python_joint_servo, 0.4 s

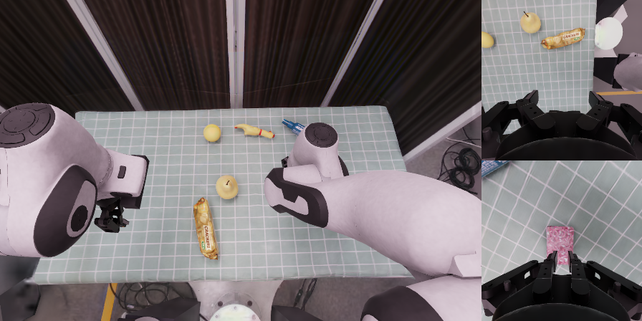R joints 9 16 3 -138 -1 153 21, 487 -145 60, 0 1 -100, -80 -60 0, 20. L joints 1 -40 0 -153 1 112 44, 329 260 305, -2 0 -100, -100 -3 2, 85. Camera 196 3 901, 39 3 -92, 8 -100 0
right.servo_j([0.160, 0.279, 0.049, -2.403, -0.019, 2.678, 0.368])
right.gripper.move(0.020)
left.servo_j([0.016, -0.702, 0.008, -2.669, 0.010, 1.950, 0.775])
left.gripper.move(0.085)

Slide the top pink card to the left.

right.servo_j([0.163, 0.312, 0.043, -2.386, -0.033, 2.696, 0.391])
